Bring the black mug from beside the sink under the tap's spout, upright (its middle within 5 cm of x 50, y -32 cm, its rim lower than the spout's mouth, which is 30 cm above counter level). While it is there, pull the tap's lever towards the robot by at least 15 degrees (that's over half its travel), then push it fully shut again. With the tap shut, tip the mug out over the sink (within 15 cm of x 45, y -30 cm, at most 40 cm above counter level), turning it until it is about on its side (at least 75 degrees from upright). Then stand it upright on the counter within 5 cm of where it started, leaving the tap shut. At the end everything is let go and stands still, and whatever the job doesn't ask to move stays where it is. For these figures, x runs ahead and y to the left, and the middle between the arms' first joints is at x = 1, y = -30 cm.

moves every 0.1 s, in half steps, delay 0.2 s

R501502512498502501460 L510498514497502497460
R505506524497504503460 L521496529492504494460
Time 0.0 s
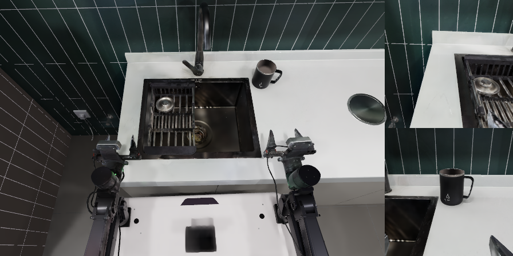C562 R583683347495497600600501505088 L437691345503507600600495498088

R511504545497508505460 L537478554490508486467
R513500559500510506467 L547462574491508482486
R516496575500512506479 L561458595487510477495
R518486582504514507492 L570460604484512473500
R518484589505514509500 L573462608481512470500
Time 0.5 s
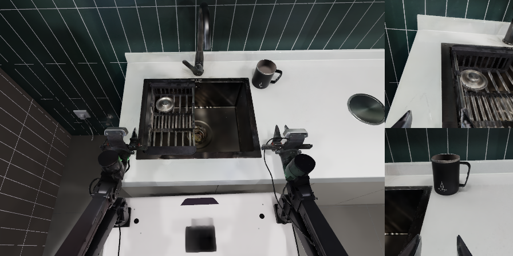C562 R585689356500508600600504500028 L445692356510521597599487493043

R520488588503514510500 L575466607478514469500
R520496588500514508500 L578472604475516470500
R520502588496516509500 L580478602471516471500
R517506587495516510500 L579480600471516473500
R519508586494514508500 L579482598471516473500
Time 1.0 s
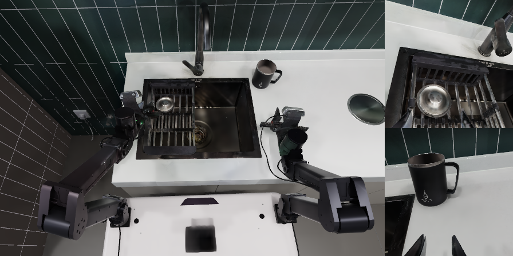C562 R589692377510513599599509488024 L461686383525536590593465488042

R518514584492514509500 L579484598469518472500
R518516584490514509500 L579482598469518472500
R516516577492514507500 L571484586472516475500
R516516568492512507500 L563486573473514479500
R513512552493510506500 L549488554478510483500
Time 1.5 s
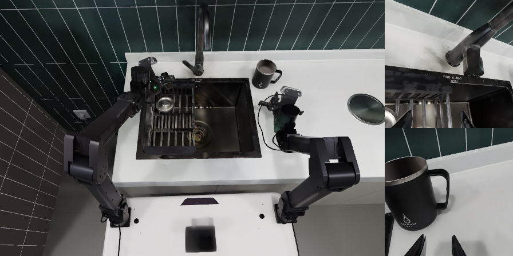C562 R593695398520521596596513477024 L479682409544547576582444488042

R510506541495508506500 L541490540483508486500
R507504525497506503500 L528492523488506489500
R504502515 L518490513493506492500
R502498506 L509490504497504497500
R501496502 L504490499
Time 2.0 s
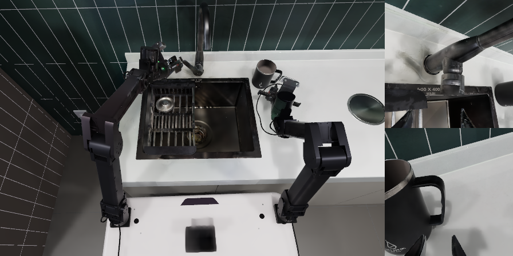C562 R595698408525526593594515470024 L488681421553552567575434492042

R501494502 L501492498
R502494501 L501492498
R502494501 L501492498
R500494500 L502492499
R500494500 L502492499
R500496500 L500492500
R500496500 L499496498
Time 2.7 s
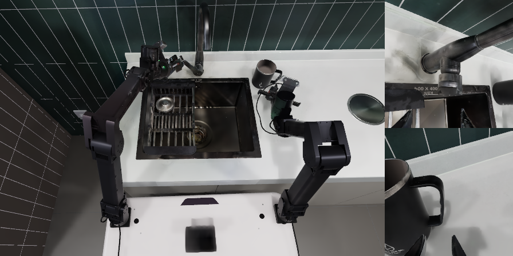C562 R596699409526526593594515470024 L489681421554552566574433492042

R500496500
hold
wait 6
R506504521
R513508544500498500500
R517518564
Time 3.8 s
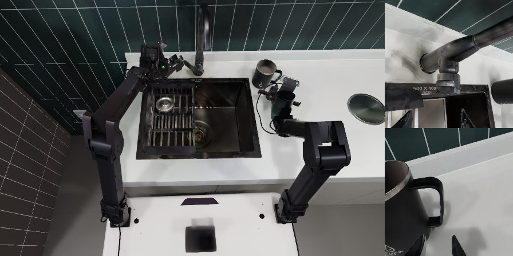C562 R596698409526526593594516469024 L489680421555552566574433491042

R515526573496494501500
R509524560496494501500
R507522544498494499500
R503516526498496499491
R498512515498496499491
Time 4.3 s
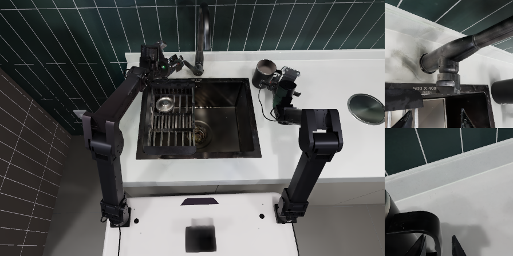C562 R600700423525526593594517470024 L489680421555552566574433491042

R495506506499498498480
R497508503499498498484
R496508501498498499495
R496508501
R496508501
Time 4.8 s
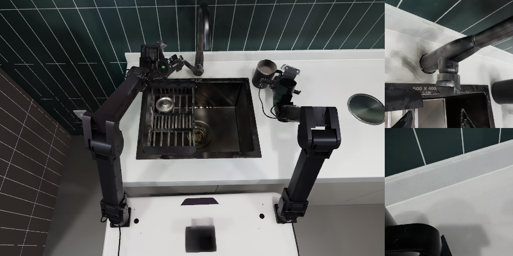C562 R601701426525526593594516471005 L489680421555552566574433491042

R498508501
R498496501
R498484499
R491466496
R486446496
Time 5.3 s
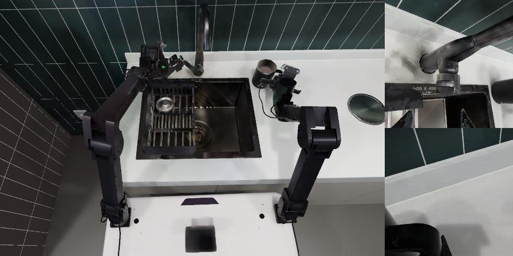C562 R601701426525526593594516471005 L489680421555552566574433491042

R487450500
R497458503509500502496
R503474503509502502496
R503476503509502502496
R501476504509502502496
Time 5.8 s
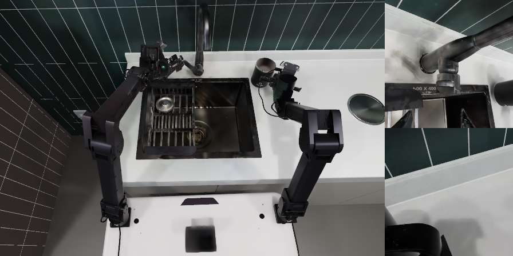C562 R599698425523530593595514472005 L489680421555552566574433491042

R503476503509502502496
R502478501507502502496
R501482502
R501490502
R501496502
hold
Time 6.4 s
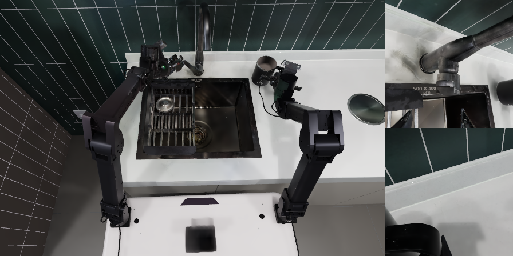C562 R599695425524528593594515471005 L489680421555552566574433491042

hold
R482500497500496500496 L507502508
R466500491500492500496 L513506517
R430502483500484500496 L520512525
R408506477500480500496 L525524528
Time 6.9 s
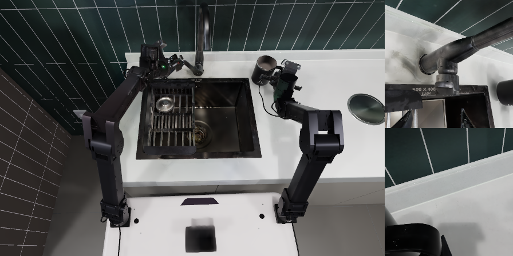C562 R598695425523527593595516472005 L490680422555551566574433491042

R385508471500476500496 L525528528
R376508468499474498496 L525526528
R371506467499472498496 L519524524496500499500
R371506467499472498496 L516524520
R374508468499474498496 L510520514
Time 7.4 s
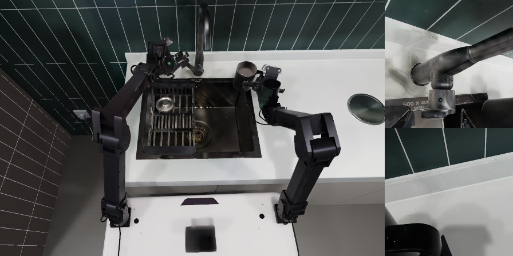C562 R574695420507527596598516489005 L495682428555551566573433490042

R375508466499474498496 L509518508
R387508469499476498496 L507512502
R400512473499480498496 L506510500
R425512480499484498496 L504510501498500501486
R442512486498488499496 L502510501496500501486
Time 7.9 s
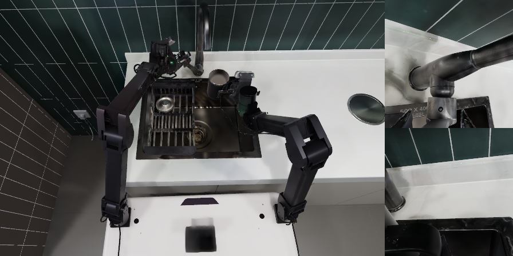C562 R544695412486526596598516510005 L496684431556551566573433490042

R462508492498492499496 L502508499498500501472
R476510495 L500506500498500501479
R488514495 L500502500500500500488
R497516497 L500502500500500500488
R499514498 L500502500500500500488
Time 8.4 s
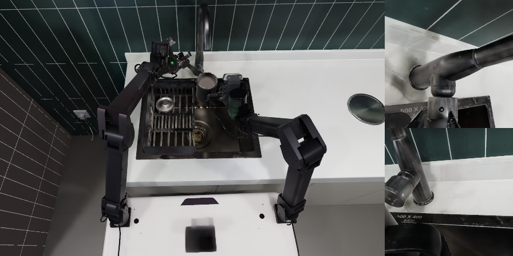C562 R534695410479525595597517517005 L497685431556552565573433491022

R499514498
R499514498
R499514498
R499512498
R499508498
R500504500
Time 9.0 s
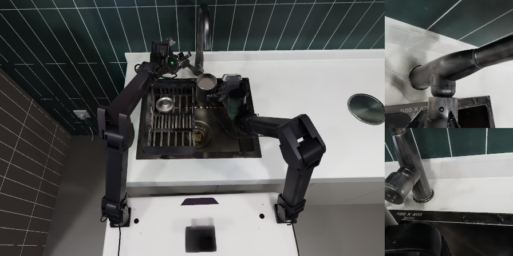C562 R533696410479526594597516517005 L497685431556552565573433491022

L500502494508494500490
L501504489514486498490
L501504483522480498490
L503506480524476497490
L503506480526476497490
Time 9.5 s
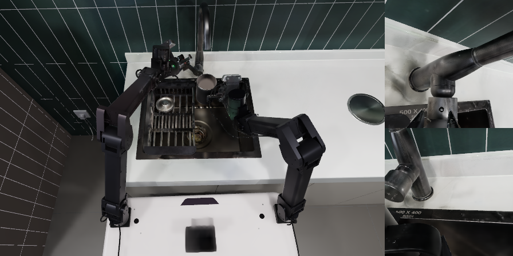C562 R533697410479527594597516517005 L497686429552546571573433490022

L503508482524478497490
L504506486520482498490
L503504489516486499490
L500502494508492500490
hold
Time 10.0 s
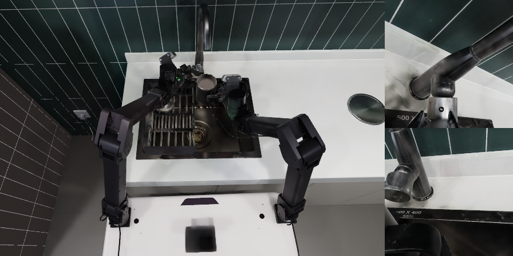C562 R533697410479527594597516517005 L498688425540530587573432490022

hold
hold
L496496507490508503490
L494492514481518506490
L495490520471528507490
L495490524467530508490
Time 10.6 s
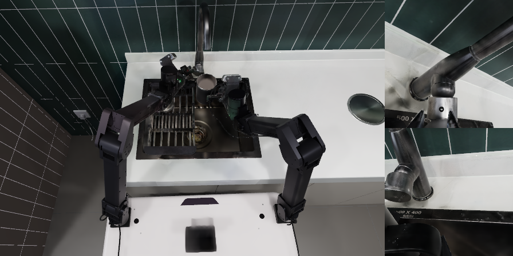C562 R533697410479527594597516517005 L498688425539529587573432490022

L497492524469530507490
L499494523470528505490
L499496517478520504490
L499500511486512502490
L500498508496504501490
